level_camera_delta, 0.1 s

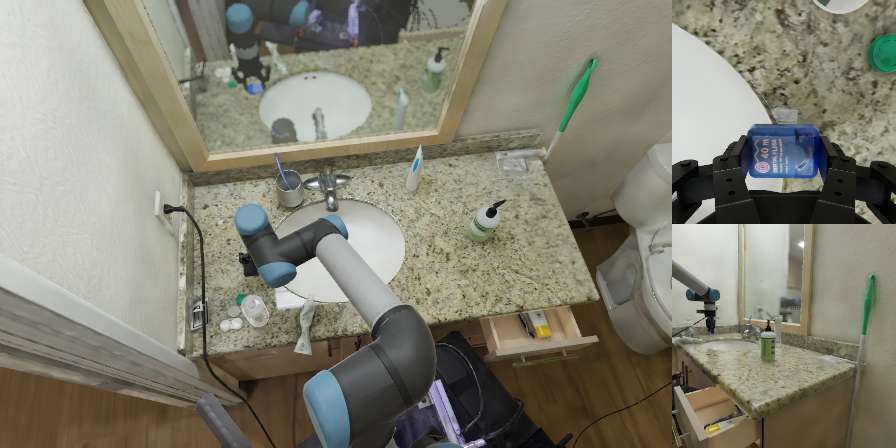R -194 1156 453, 0 100 0, -99 0 -16, 47. Camera 1213, 0 89 45, 100 0 0

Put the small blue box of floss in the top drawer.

R538499520500500500460
